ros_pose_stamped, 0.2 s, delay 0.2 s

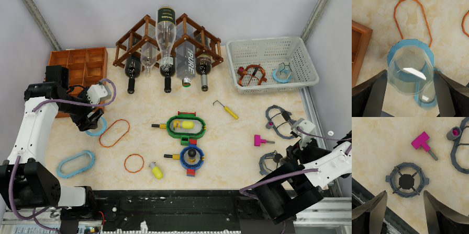R 150 -370 146, 58 49 -65, 64 -77 0, 50. L 282 290 174, 30 -39 -87, -86 -51 -7, 64. Camera -153 -37 957, 48 4 -87, 0 -100 -4
right_pose: {position: {x: 0.1496, y: -0.3703, z: 0.1463}, orientation: {x: -0.853, y: -0.311, z: -0.394, w: 0.143}}
right_gripper: {position: 0.0501}
left_pose: {position: {x: 0.2818, y: 0.2904, z: 0.1735}, orientation: {x: 0.837, y: -0.485, z: 0.233, w: 0.095}}
left_gripper: {position: 0.0636}

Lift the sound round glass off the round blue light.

right_pose: {position: {x: 0.1495, y: -0.3701, z: 0.1464}, orientation: {x: -0.853, y: -0.311, z: -0.394, w: 0.143}}
left_pose: {position: {x: 0.2918, y: 0.3500, z: 0.1441}, orientation: {x: 0.828, y: -0.497, z: 0.223, w: 0.131}}
left_gripper: {position: 0.0227}
